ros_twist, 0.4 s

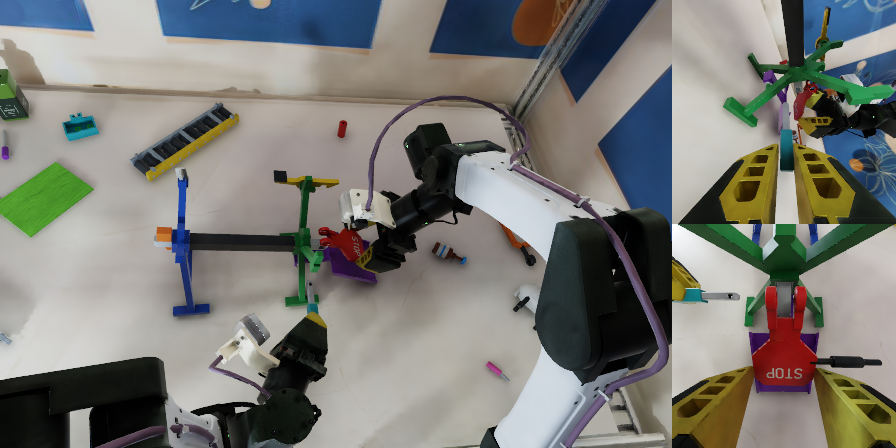R 351 -145 74, -2 59 -81, 100 5 1, 59. L 225 -60 67, 91 -38 -16, 3 -33 94, 12. Camera -1 -2 699, 53 -14 -84, -8 -99 12

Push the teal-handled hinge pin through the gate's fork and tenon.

right_twist: {linear: {x: 0.000, y: 0.000, z: 0.000}, angular: {x: 0.00, y: 0.00, z: 0.00}}
right_gripper: {position: 0.048}
left_twist: {linear: {x: 0.019, y: -0.012, z: -0.019}, angular: {x: -0.02, y: -0.01, z: 0.02}}
left_gripper: {position: 0.000}
